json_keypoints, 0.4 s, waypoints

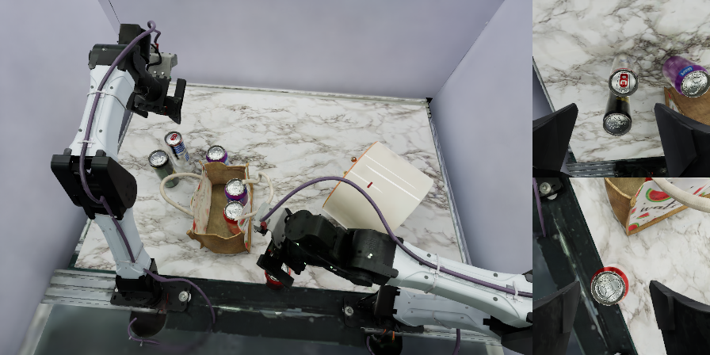R 92 -14 181, 22 68 -70, 94 -35 -4, 81. L 434 321 225, 41 -6 -91, -13 -99 0, 90. Camera -83 5 855, 48 2 -88, 8 -100 2
{"right": {"points": [66.2, -95.2, 265.2, 44.9, 3.8, 183.3, 139.9, -31.4, 178.9]}, "left": {"points": [384.4, 327.5, 333.9, 426.8, 266.3, 224.9, 440.8, 375.4, 224.6]}}

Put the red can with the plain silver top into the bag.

{"right": {"points": [60.1, -100.7, 249.9, 20.3, -9.7, 162.8, 128.8, -29.8, 162.1]}, "left": {"points": [384.4, 327.3, 334.6, 426.6, 266.0, 225.5, 440.8, 375.4, 225.3]}}
